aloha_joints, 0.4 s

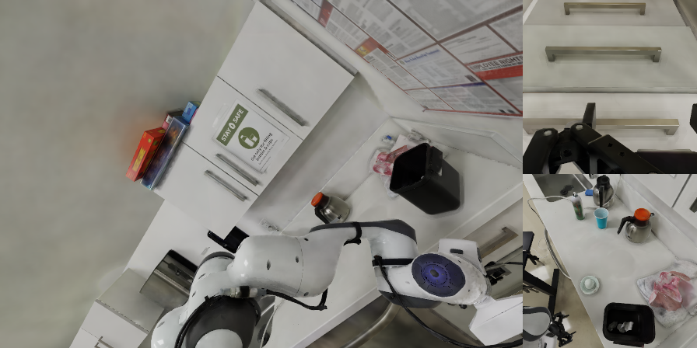R joints -52 46 13 -111 55 157 -123, 516 -349 -72, 44 23 -86, -46 89 0, 87. Camera 108 -664 597, 66 75 -7, 40 -43 -81
[-0.906, 0.807, 0.235, -1.931, 0.961, 2.742, -2.150, 0.99]

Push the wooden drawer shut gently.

done
